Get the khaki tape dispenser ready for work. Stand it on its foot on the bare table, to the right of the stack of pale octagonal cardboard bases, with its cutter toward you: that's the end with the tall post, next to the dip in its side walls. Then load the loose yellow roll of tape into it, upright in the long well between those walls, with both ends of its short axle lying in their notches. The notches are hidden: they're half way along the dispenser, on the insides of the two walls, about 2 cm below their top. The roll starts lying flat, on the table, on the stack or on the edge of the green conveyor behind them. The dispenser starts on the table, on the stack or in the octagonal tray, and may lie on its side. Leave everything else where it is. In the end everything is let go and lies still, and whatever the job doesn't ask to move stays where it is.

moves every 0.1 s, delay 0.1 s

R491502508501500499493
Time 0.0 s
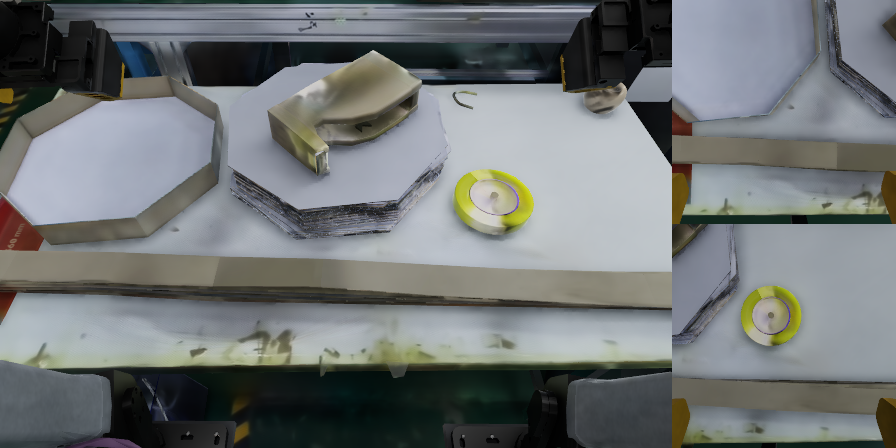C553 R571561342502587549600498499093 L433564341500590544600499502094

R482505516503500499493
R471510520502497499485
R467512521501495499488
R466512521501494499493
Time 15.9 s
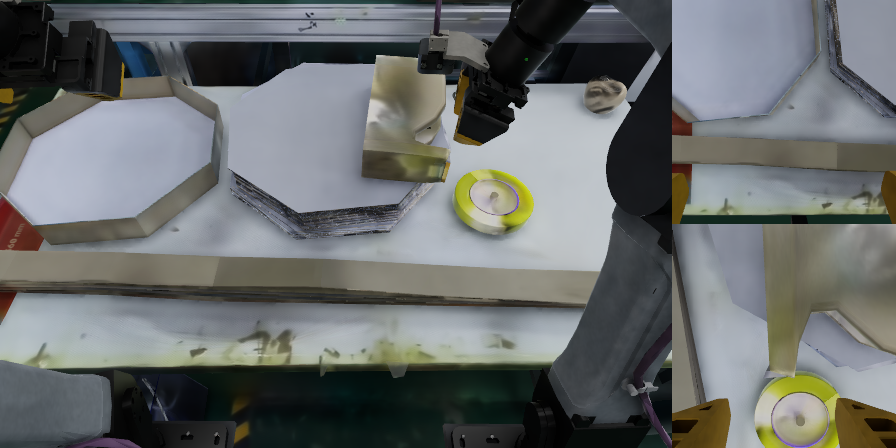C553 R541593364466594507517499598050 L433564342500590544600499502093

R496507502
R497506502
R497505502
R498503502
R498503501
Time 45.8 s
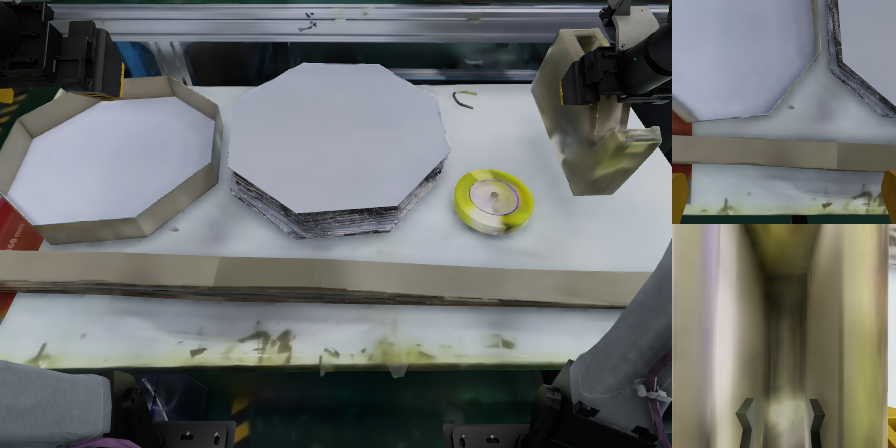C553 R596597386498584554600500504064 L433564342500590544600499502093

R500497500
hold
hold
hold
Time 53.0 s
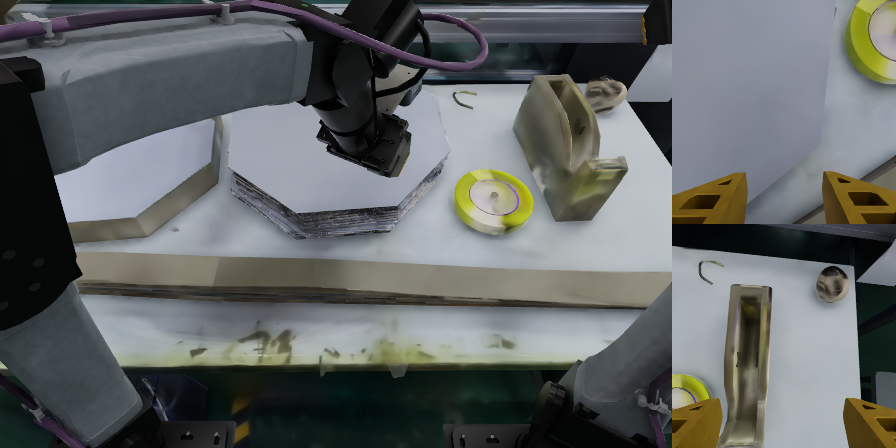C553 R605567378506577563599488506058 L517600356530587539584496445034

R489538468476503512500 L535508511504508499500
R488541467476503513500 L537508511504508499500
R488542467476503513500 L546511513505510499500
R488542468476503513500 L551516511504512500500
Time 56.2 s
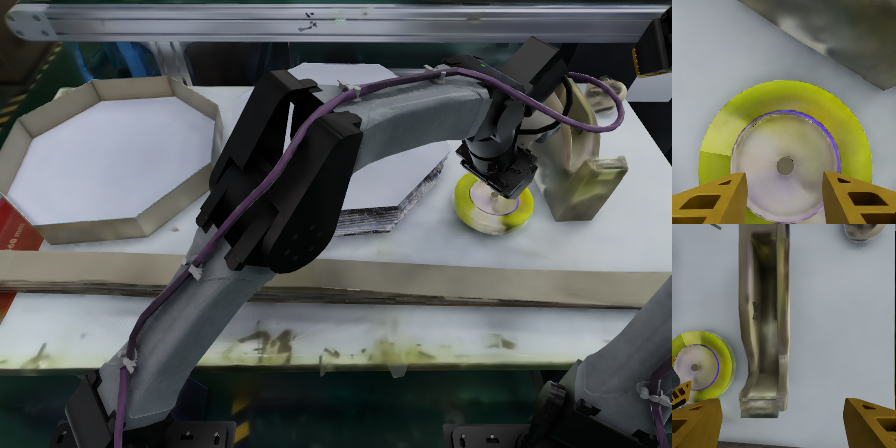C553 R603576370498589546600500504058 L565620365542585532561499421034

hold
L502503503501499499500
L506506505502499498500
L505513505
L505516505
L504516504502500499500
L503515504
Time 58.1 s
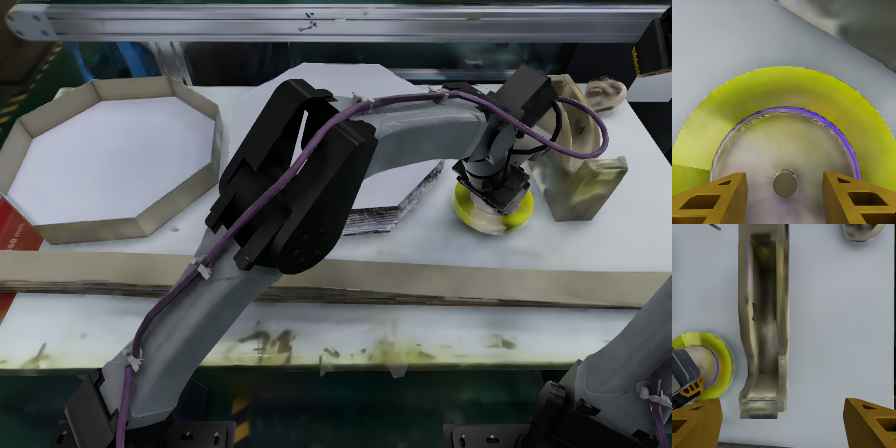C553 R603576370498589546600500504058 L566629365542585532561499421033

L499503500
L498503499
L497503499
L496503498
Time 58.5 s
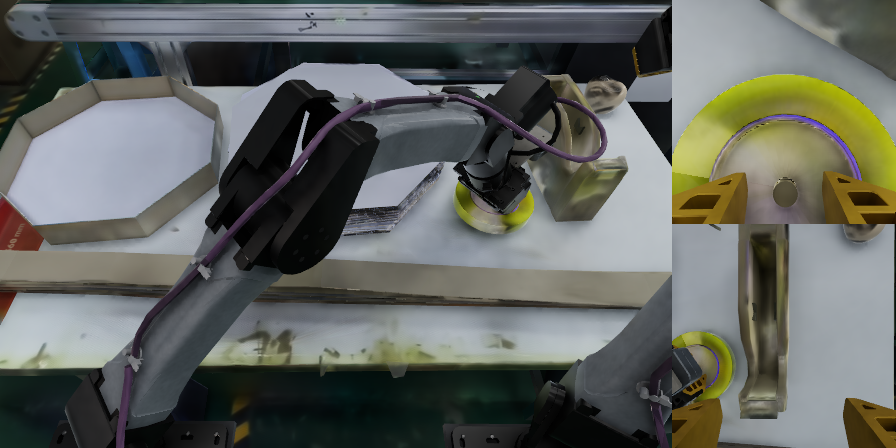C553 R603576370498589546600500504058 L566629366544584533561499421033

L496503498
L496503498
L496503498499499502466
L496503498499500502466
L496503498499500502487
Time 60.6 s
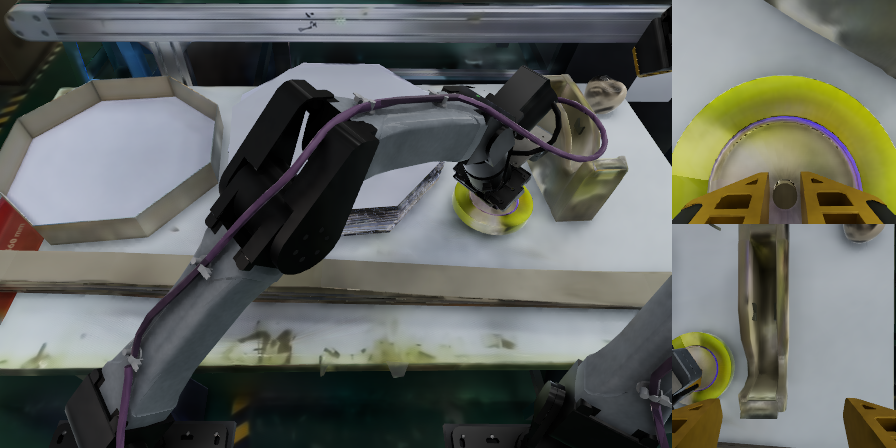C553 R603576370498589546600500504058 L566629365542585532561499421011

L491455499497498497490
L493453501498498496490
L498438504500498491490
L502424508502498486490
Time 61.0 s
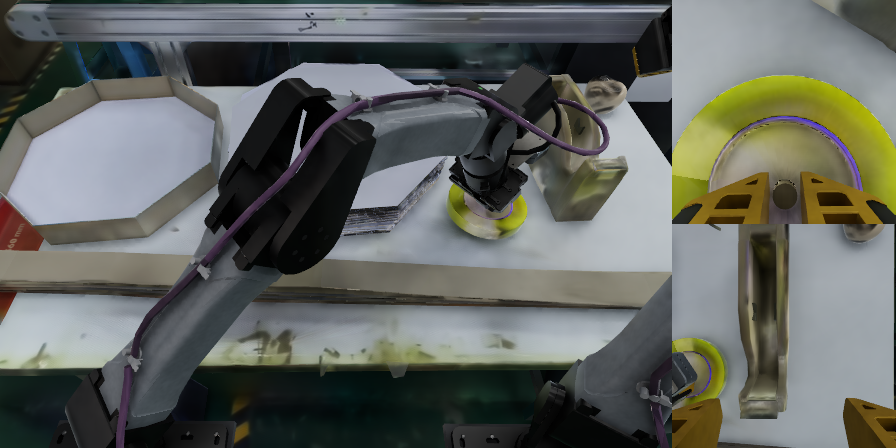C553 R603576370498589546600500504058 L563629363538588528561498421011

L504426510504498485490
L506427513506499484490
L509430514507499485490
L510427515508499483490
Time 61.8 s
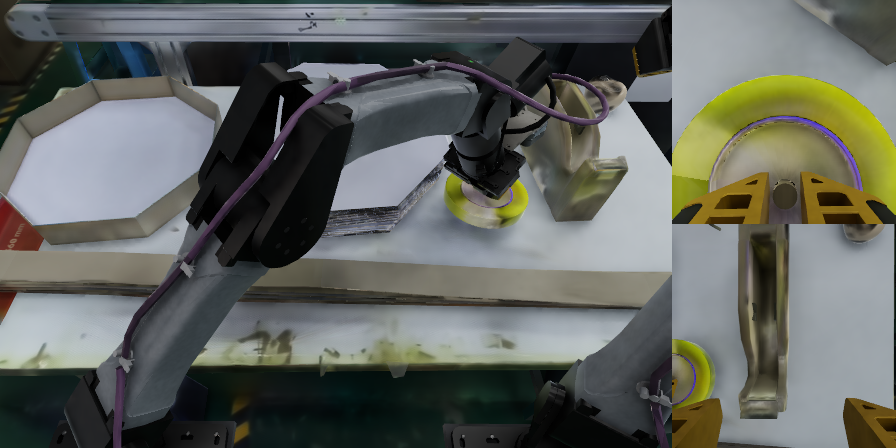C553 R603576370498589546600500504058 L560620363542587525563492423011

L506429516509498480490
L505430516508498479490
L496424520508496476490
L498427518509497477490
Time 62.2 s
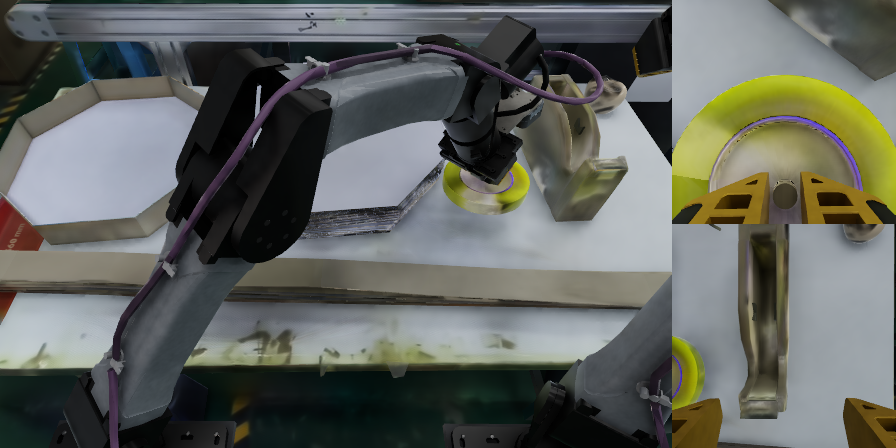C553 R603576370498589546600500504058 L559615364547585526565488425011

L501430517509498480490
L498424520510497476490
L502430516510498478490
L500432514510498480490
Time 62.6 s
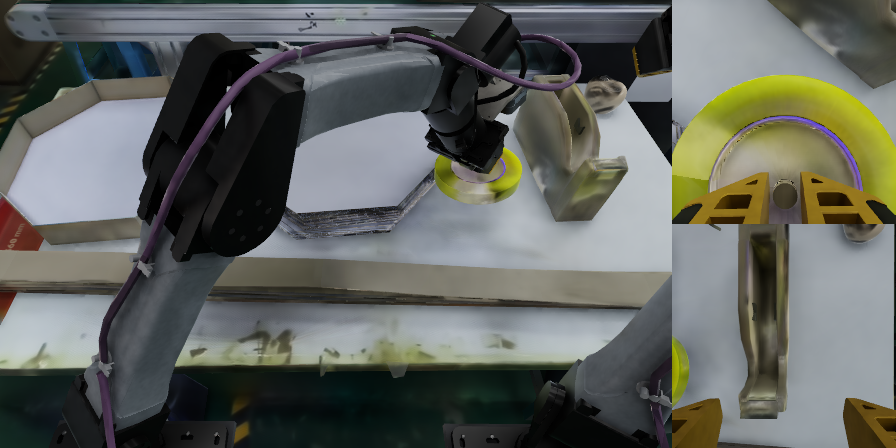C553 R603576370498589546600500504058 L554612366551582526566482428011

L493429520510496477490
L481430521509494474490
R485498502502503507500 L471431522507493471490
R485498502502503507500 L483430522509494474490
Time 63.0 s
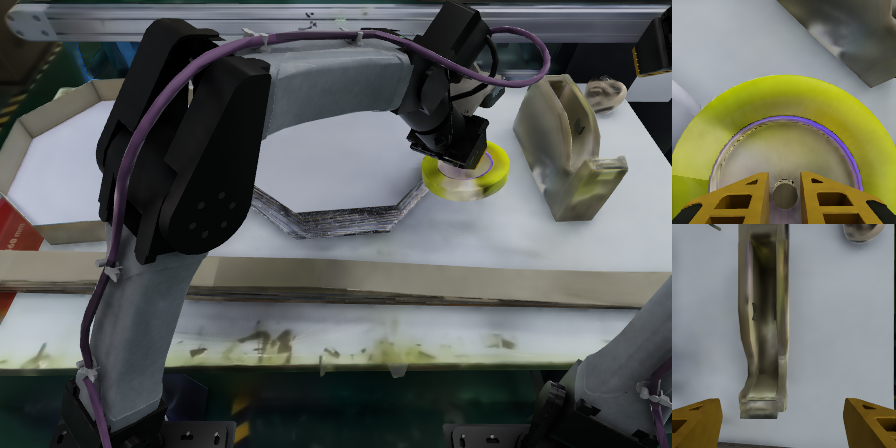C553 R603576370498589546600500504058 L545609367557577527569473433011

R472497504504507514500 L487430523510495473490
R474501504503506513500 L500433517511498476490
R464505503501505516500 L497435513511499476490
R458506502501504517500 L494433515511498476490
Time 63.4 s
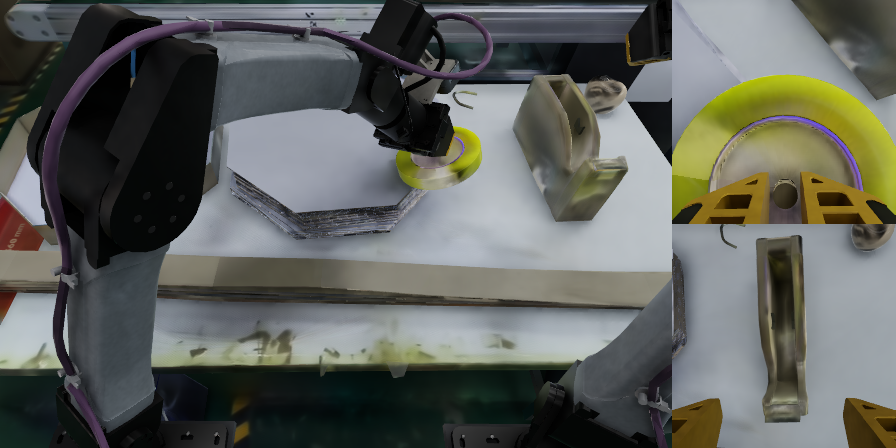C553 R598572371495586550600506500058 L539608370562572530571465439011

R450507501501503518500 L487431518511497476490
R459506501500503516500 L490431518512497478490
R460503502501503516500 L491430518513497478490
R459504502501504516500 L491432516513498477490
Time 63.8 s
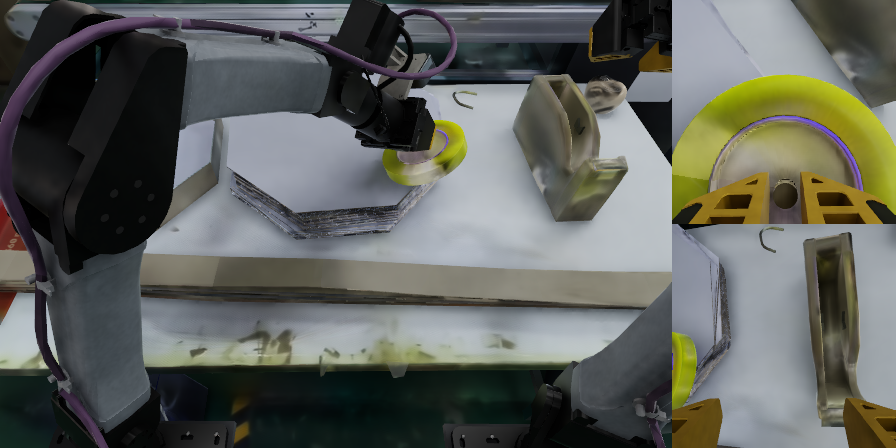C553 R585572370485584552598518499058 L533606372567567532571457444011

R452507501500504518500 L486433515512497476490
R462506501500503515500 L490435515512498479490
R463503502500503515500 L489433516513498479490
R462504503500504516500 L490431516514498478490
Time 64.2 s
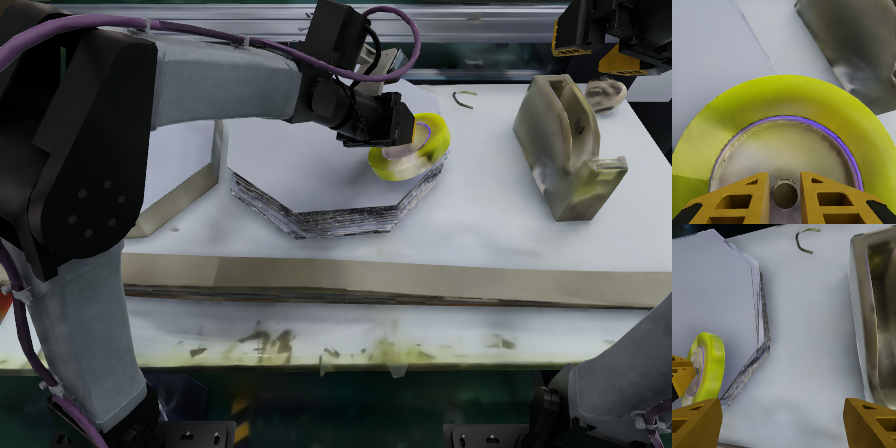C553 R573570370476580555595531497058 L526604374571561535569448450011

R452505502500503517500 L485432515513498477490
R462505502500502514500 L489434514514498480490
R463503502501503515500 L488433515515498480490
R463502503501504515500 L488433513515499480490
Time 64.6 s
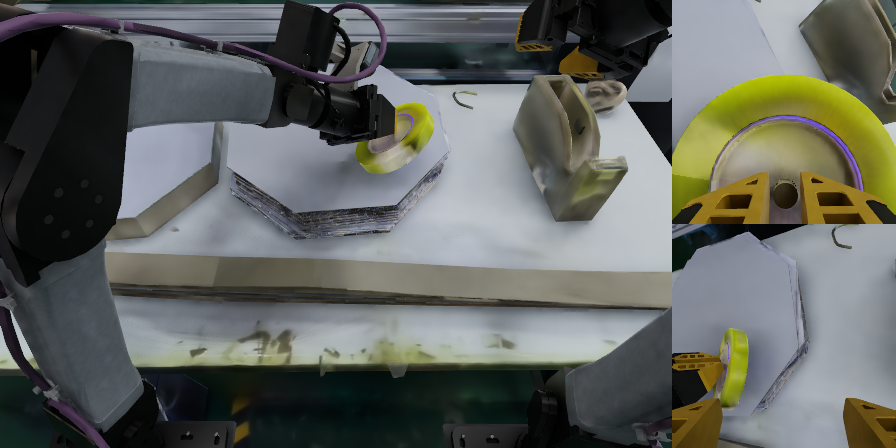C553 R561569370468575557591541497058 L520603376574555538567441455011

R453504502500503517500 L483433513514498479490
R463503503500502514500 L487434514515499481490
R464503503500502514500 L484439513515498484490
R463503503501503514500 L482445512514498487490
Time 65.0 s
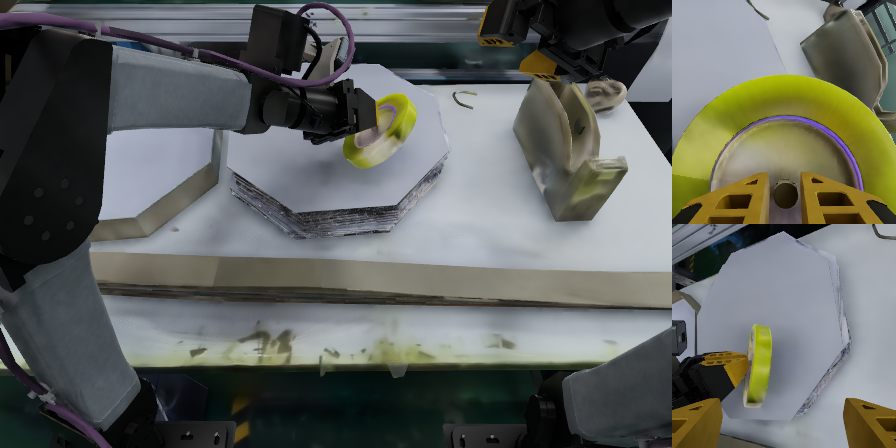C553 R549568370460570559586552497058 L514601378577549541564434460011

R454504501501502516500 L476450511513496488490
R464503502500501513500 L481449512514497489490
R466504503501501511500 L491446510516499490490
R467508502501500509500 L501443508517502491490
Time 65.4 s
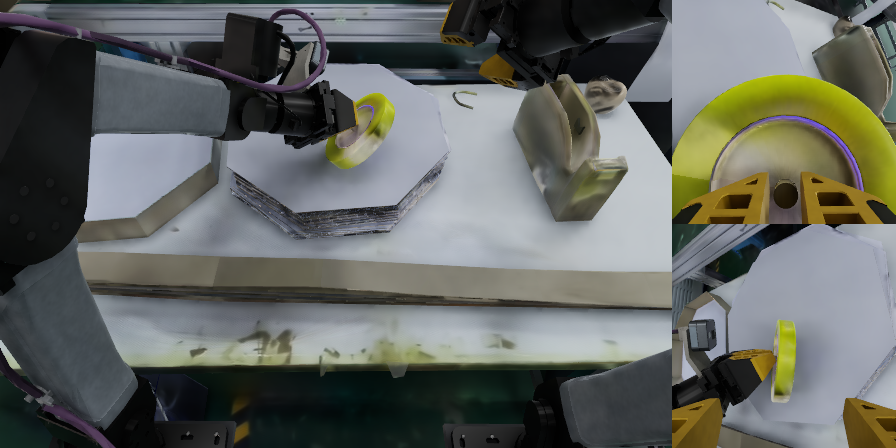C553 R538568369453564561579561498058 L507603379575549545564431467011

R462513499500498508500 L504442507517503491490
R469511500500499506500 L504443507517503492490
R480513504499500504500 L504443507517503492490
R487517505498501502500 L503447508517502493490
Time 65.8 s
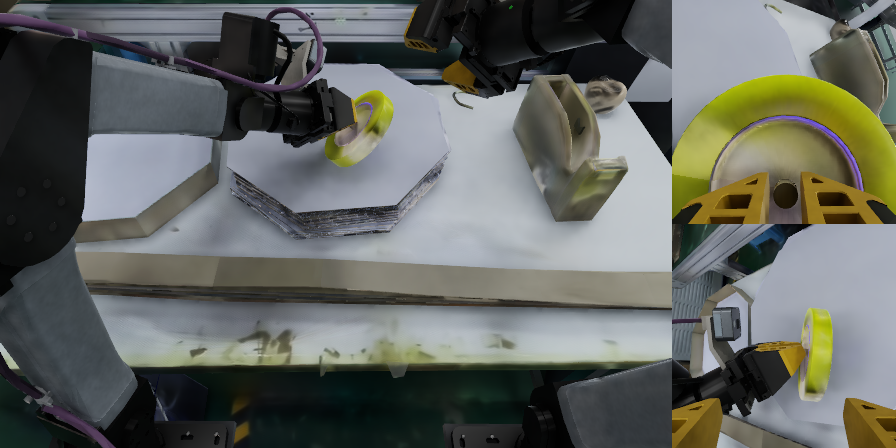C553 R527569367446560559576565502058 L507601379576546545563430465011

R490521504496501501500 L502457508514501494490
R491523504495501500500 L501472508509500496490
R492524504495501499500 L500486507505500498490
R493525505495501499500 L500494505
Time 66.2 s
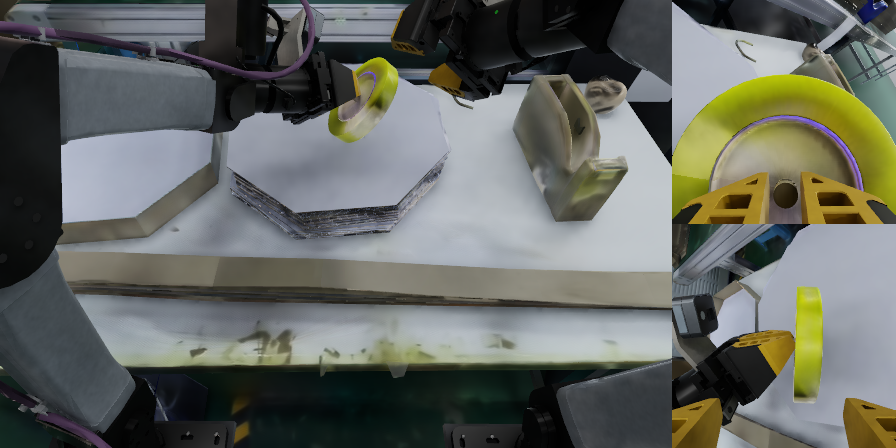C553 R524570367444559558574567504058 L508590380580536548558432456011

R494528506494501499500 L500500503
R495529506494502499500 L500502502
R495530507493502498500 L500504501
R496529506493502498500 L500504501
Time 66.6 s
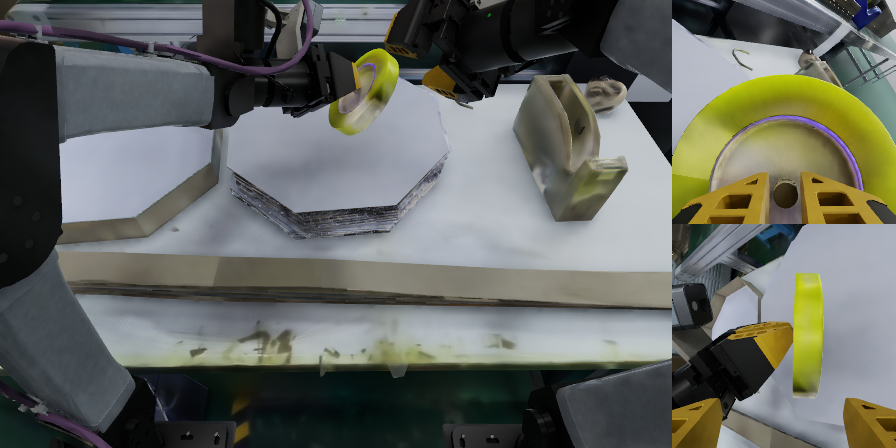C553 R522571367443559557574567504058 L508588381580534549557432454011

R498527507494502498500 L500505501
R499525507495502498500 L500505501
R500524506495503498500 L500505501
R500524506495503498500 L500505501
R500525506495503498500 L500505500
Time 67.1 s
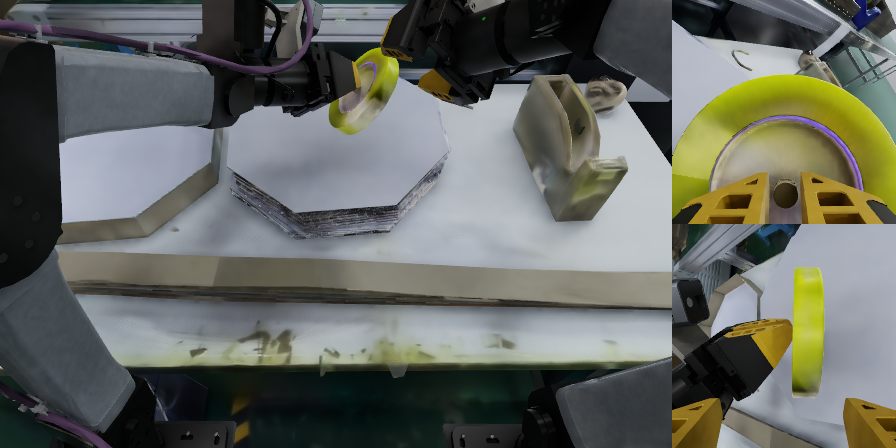C553 R521572367443560556574567504058 L508588381580534549557432454011

R500521505495502499500 L500505500
R500513504497501499500 L500505500
R500504502 L500505500
L500504500
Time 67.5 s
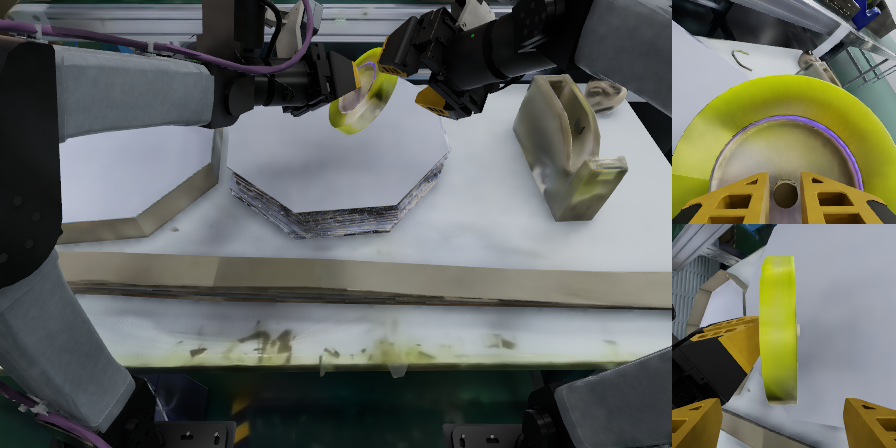C553 R521578368445563554575566499058 L508587381580534549557432454011

L500504500
L500504500
L500504500
L500504500
L500504500
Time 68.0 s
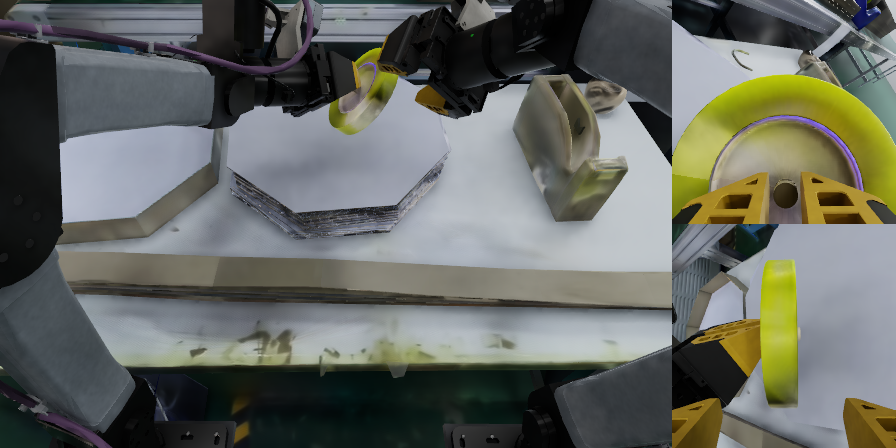C553 R521578369445563554575566500058 L508588381580534549557432454011

L500503500
hold
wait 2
R496502507501501499491
R492505514503501498491
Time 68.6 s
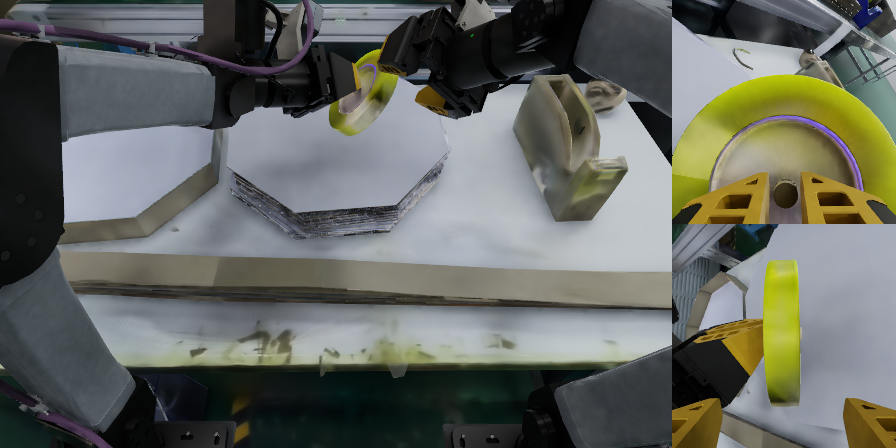C553 R521578368445563554575566500057 L508588381580535549557432454011

R492505515503501498495
R493509517503501498500
R494508517502502499500
R494507515
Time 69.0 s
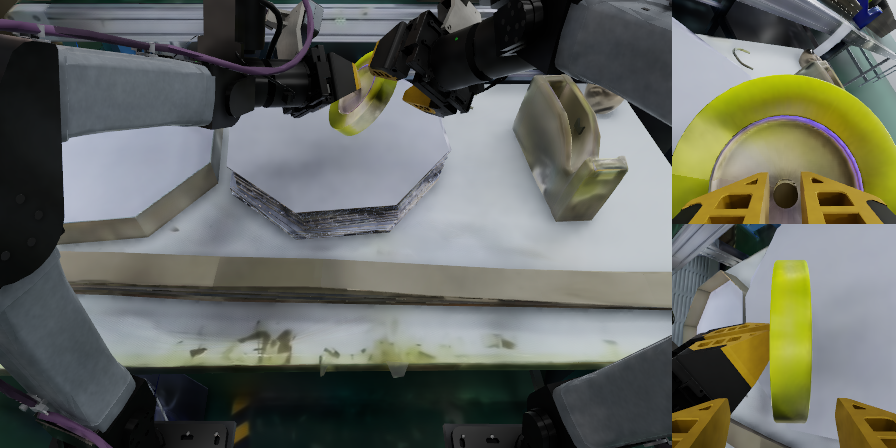C553 R518580371445563555576565502050 L508588381580535549557432454011

R494508512
R496508510500501499500
R497509508
R497511507498501499500
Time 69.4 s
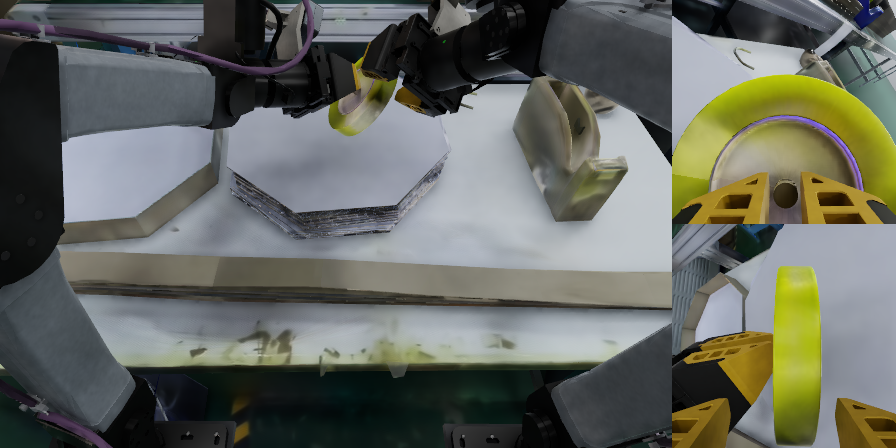C553 R516582373445563555576565502050 L508588381580535549558432455011

R496511507
R497510506
R499507506
R500505505
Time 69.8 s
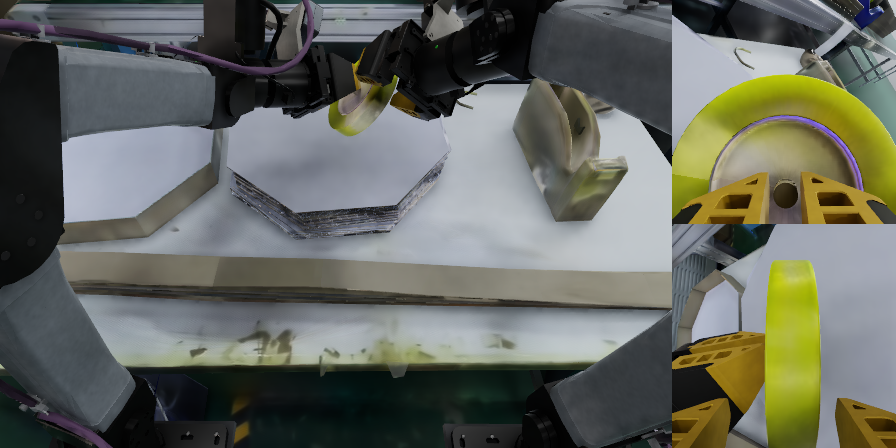C553 R515584374445564554577564501050 L508588381580535549558432455011

R501504505
R501504505
R501505504
R500504504
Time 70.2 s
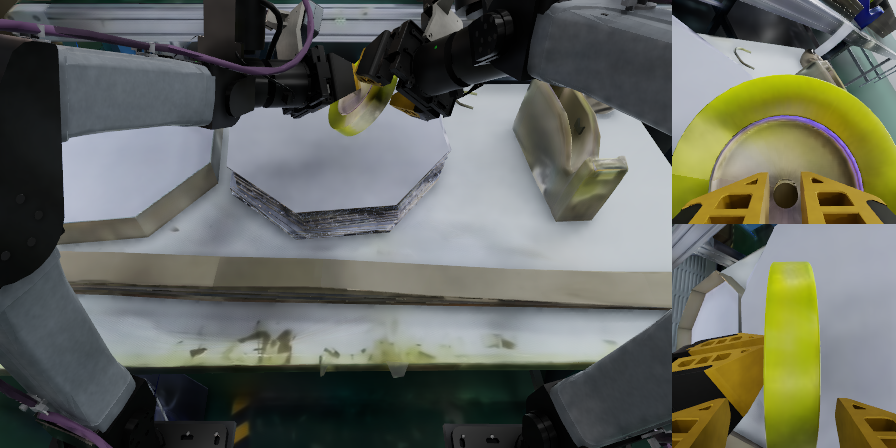C553 R515585374446564554577564501050 L508588381580535549558432455011

R500502503
hold
hold
hold
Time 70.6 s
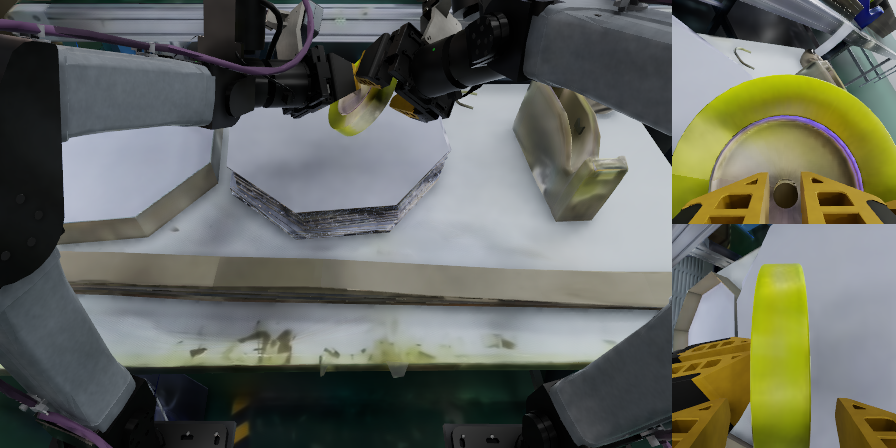C553 R515586375446564554577564500050 L508588381580535549558432455011

hold
R500499500500499500460
R500499500500499500460
R500499500500499500468
R500499500500500500480
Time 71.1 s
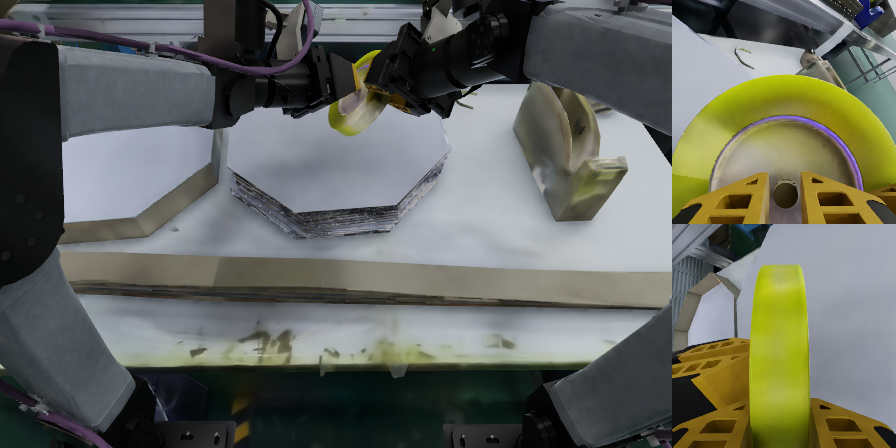C553 R515586375447565555577564500021 L508588381580535549558432455011

R500499500500500500480
R500499500500500500480
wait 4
L500500500500500500519
L500500500500500500519
L500500500500500500516
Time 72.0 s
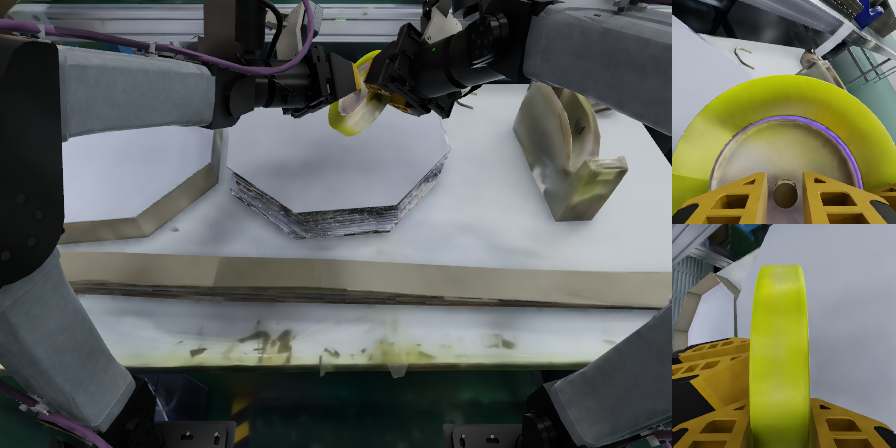C553 R515586375447565554577564500021 L508588381580535549558432455028

R500497500
R500496500
R500496500
R500496500 L494502492498502501500
R500496500 L488503484496503502500
R510500493499495497490 L477508476493502506500
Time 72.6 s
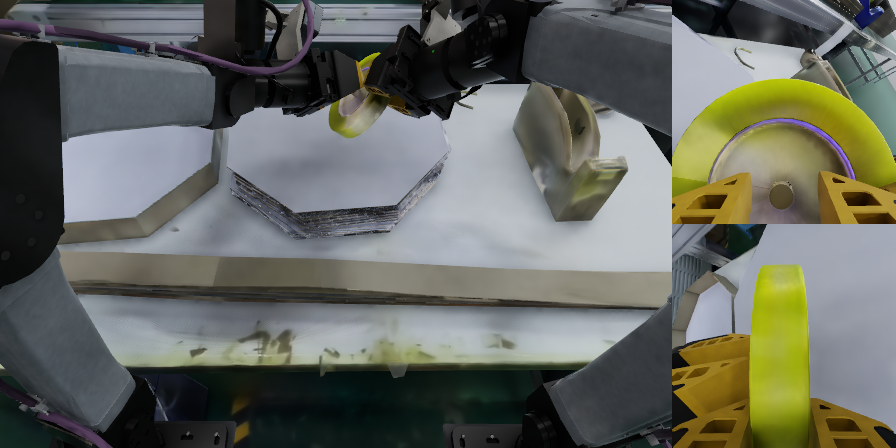C553 R515586375447565554577564499021 L508589381580535549558432455029

R521504486497491493490 L467511469491500509500
R522504484496489492490 L469508468492501509500
R531499488498490493490 L468501468494500510500
R534494490499491495490 L467499469495498512500
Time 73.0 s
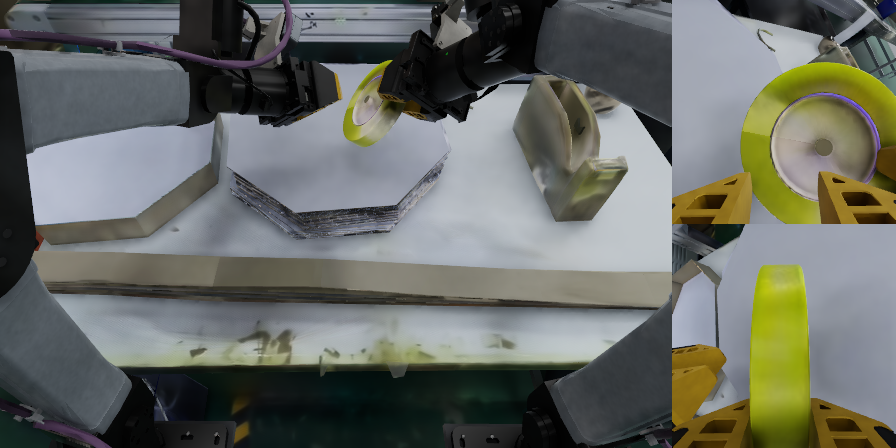C553 R522588373450571549582557500021 L498591376575545548564433463029

R538492493499492496490 L464498468494497513500
R540491493499493496490 L463496469495495515500
R539492493499492496490 L464498471494495516500
R537496493498492496490 L466497472494495516500
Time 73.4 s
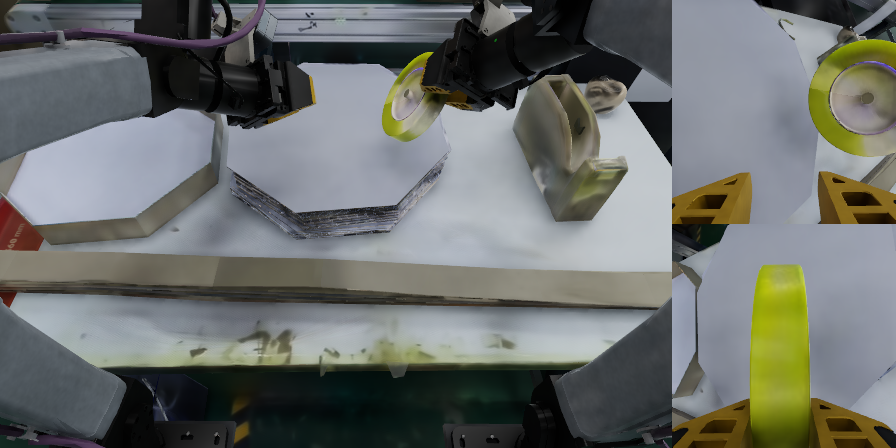C553 R535584373454573550585553502021 L490589370569553549571438468029

R537499493497492496490 L465493474495495517500
R537500493496493497490 L465487476497494517500
R536498493496493497490 L465483477499495516500
R536497493497493498490 L465484476498495516500
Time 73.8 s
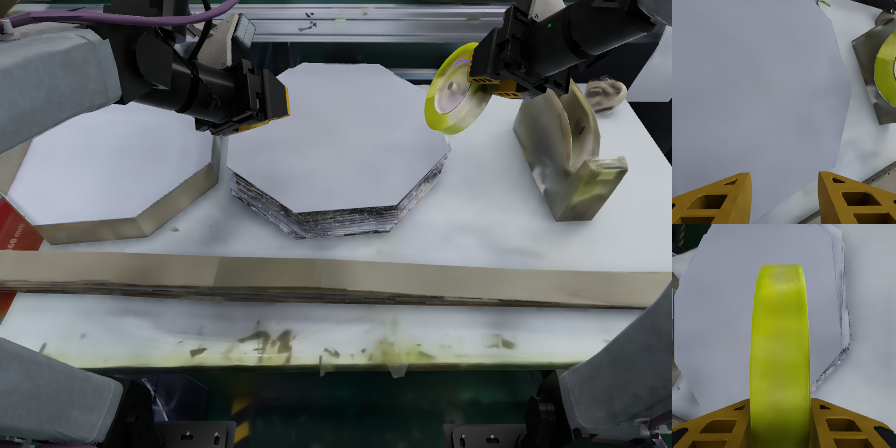C553 R549582374459576549588547502021 L481588365557565549581447476029

R536497492497493498490 L464486475497494517500
R535498491496493498490 L465487475497494517500
R535499492496493498490 L470482479500495514500
R535499493496493498490 L474476484503496511500
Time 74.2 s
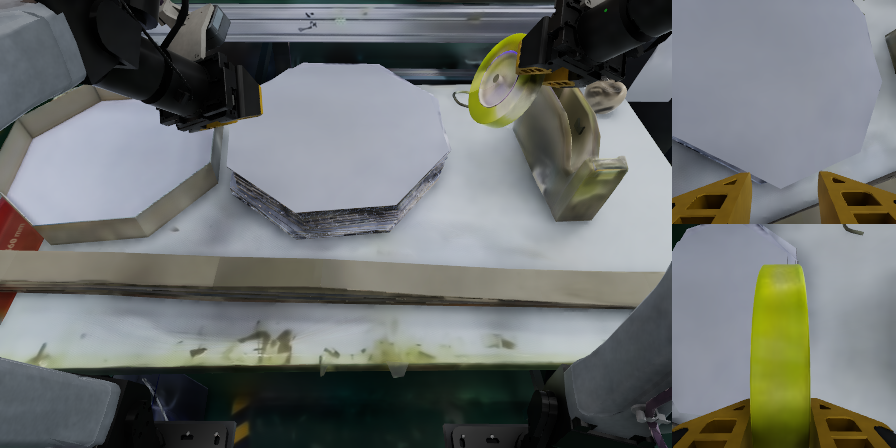C553 R564579375464579549591540502021 L472585361545573551589458482029

R535499494496494499490 L477471488505496508500
R522501493497494501490 L483476490504498506500
R521502495498495500490 L488483490503499504500
R523502498499495498490 L493490490502500504500
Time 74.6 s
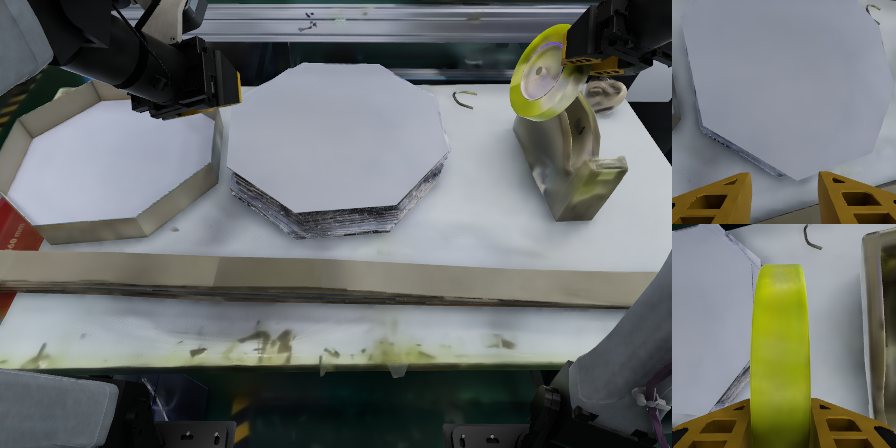C553 R577577376468581548594535503021 L467579360538574555592464485029

R533499504501497496490 L494493491501500503500
R530501503501498497490 L495492491501500503500
R530506501500499497490 L495492491
R527509500499499498490 L496491493
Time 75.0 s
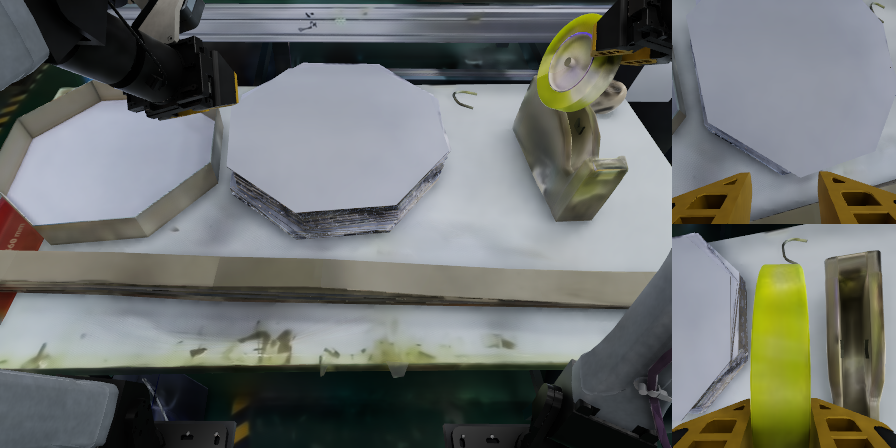C553 R588575379473581552596529505021 L466579358537575554593465485029

R528510502499499498490 L497492496
R527510501499500498490 L498496499
R522510500499500498490
R514508498 L500502501
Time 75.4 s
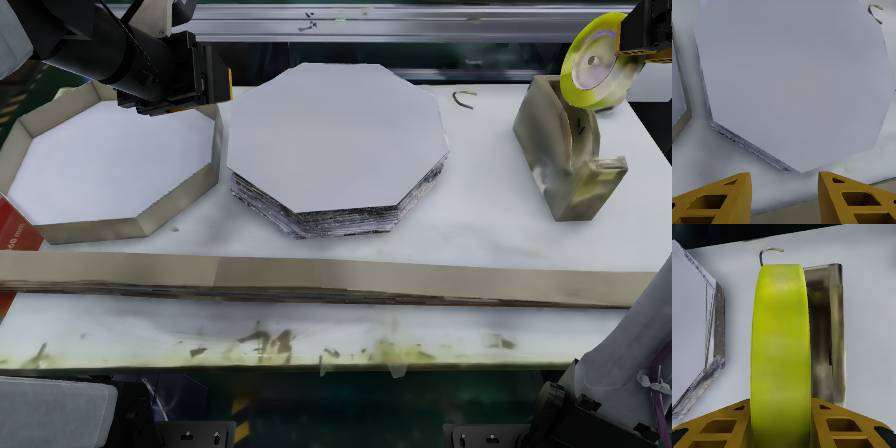C553 R595576381476581553597525504021 L465576357536575556593467484029

R509510497
R507512496498499502490
R507515495497499503490
R507518495496500503490
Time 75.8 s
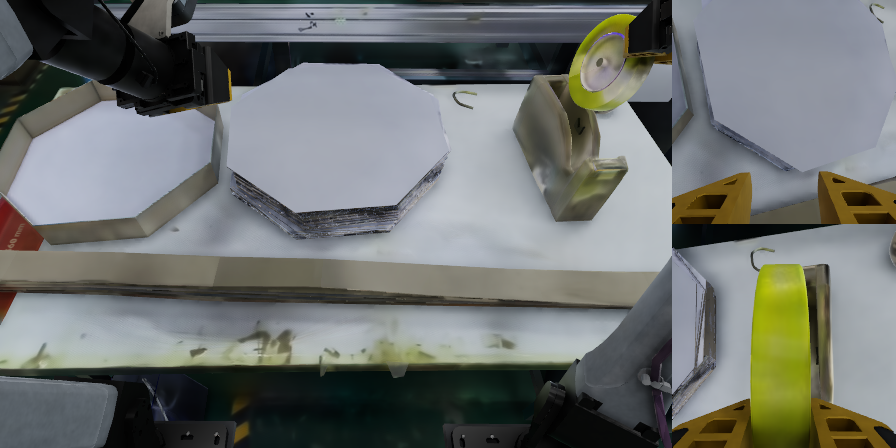C553 R598576381478581554597524504021 L465576357536575556593467485029

R506520495496500504490
R505522495495500504490
R504522495495499504490
R503520496496499503490
